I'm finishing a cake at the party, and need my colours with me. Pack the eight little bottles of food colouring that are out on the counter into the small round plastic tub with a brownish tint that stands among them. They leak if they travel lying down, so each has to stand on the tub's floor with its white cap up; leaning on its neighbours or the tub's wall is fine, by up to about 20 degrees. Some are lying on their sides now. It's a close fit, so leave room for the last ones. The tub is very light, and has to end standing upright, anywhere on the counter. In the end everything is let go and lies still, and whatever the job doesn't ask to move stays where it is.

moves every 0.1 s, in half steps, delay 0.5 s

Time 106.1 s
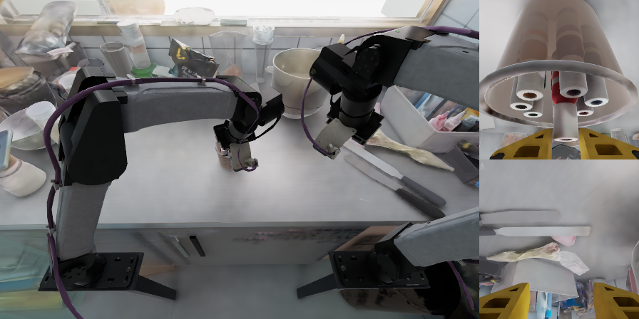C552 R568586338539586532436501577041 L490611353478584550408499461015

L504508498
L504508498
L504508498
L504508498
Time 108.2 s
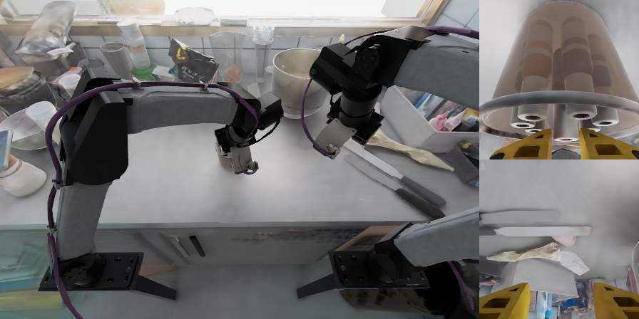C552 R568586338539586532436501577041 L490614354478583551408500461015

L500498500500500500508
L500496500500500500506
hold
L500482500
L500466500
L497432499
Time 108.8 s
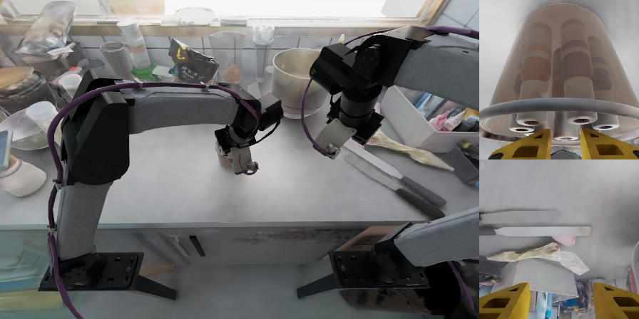C552 R568586338539586532436501577041 L490615354478584550408500461020

L493406495
L456382483495488504500
L419372471495476507500
L367390451492468511511
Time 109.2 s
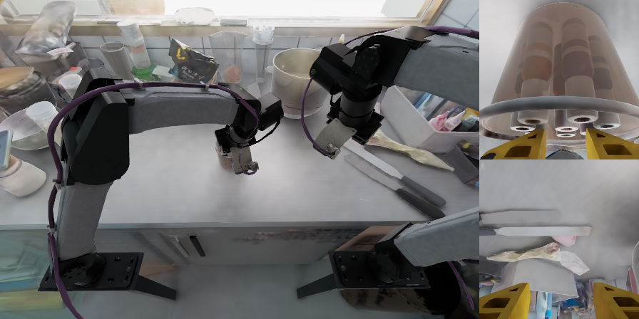C552 R568586338539586532436501577041 L491614354479583551408500461023

L330400443493464508511
L307414438498462505513
L305430437501462502508
L314460437501466502505
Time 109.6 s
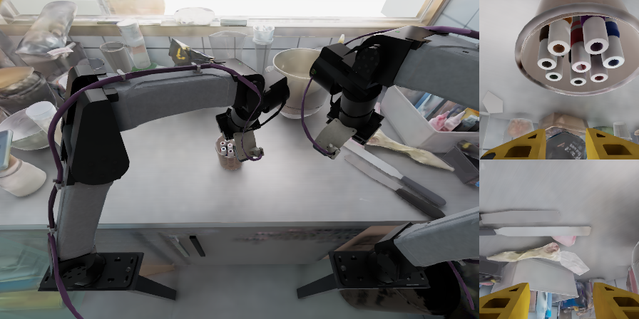C552 R568586338539586532436501577041 L492600355481583552409504459023

L320482441502466504500
L339494447501470502500
L359496457504472500500
L397494470508480498500
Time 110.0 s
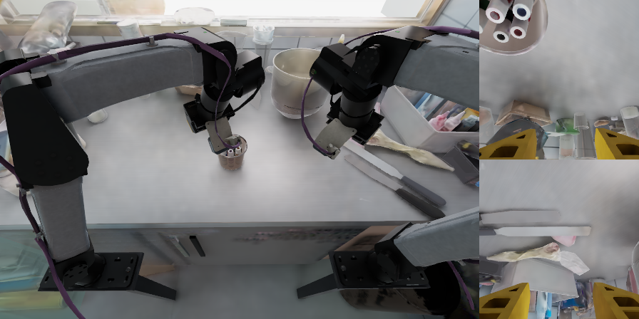C552 R568586338539586532436501577041 L470589349470584545417500444038

L425494479508486498500
L461492488508494498500
L477490493506498499500
L487488495506502499500
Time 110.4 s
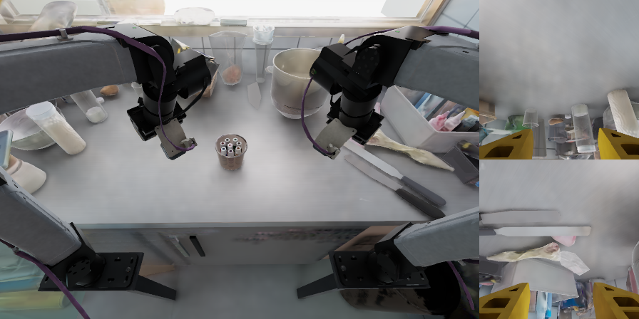C552 R568586338539586532436501577041 L442588340460584536429496429041

L487488495506502499500
L486488494
L485488492
L488488495
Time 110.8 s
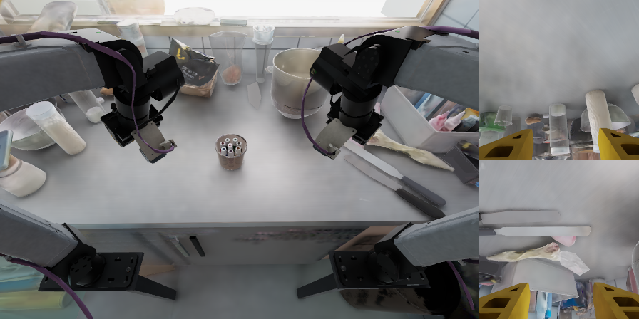C552 R568586338539586532436501577041 L432588337457584533436497423041

L492492497
L496498500
hold
hold
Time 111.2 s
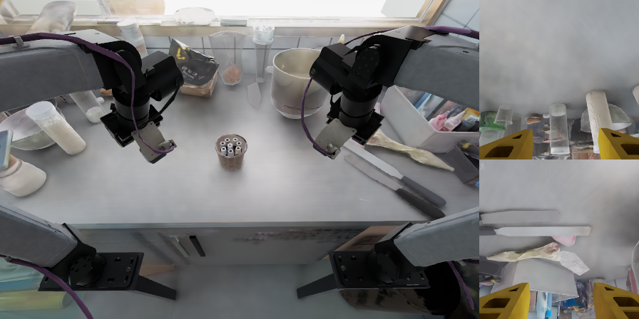C552 R568586338539586532436501577041 L431588337458584534436499423041

hold
hold
hold
hold
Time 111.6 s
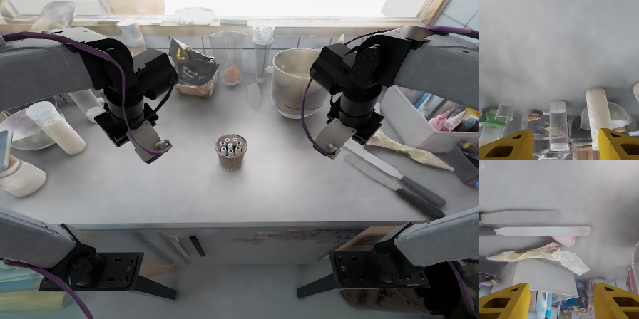C552 R568586338539586532436501577041 L430587336458584535435500424041

hold
hold
hold
hold
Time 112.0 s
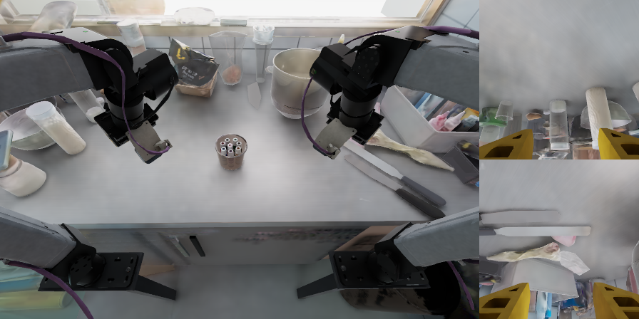C552 R568586338539586532436501577041 L430587336458584535435500424041

hold
hold
hold
hold
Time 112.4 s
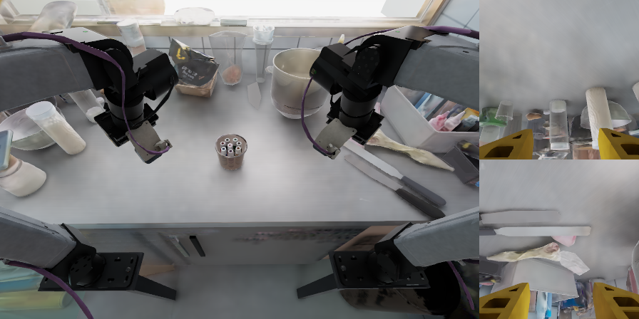C552 R568586338539586532436501577041 L430587336458584535435500424041

done
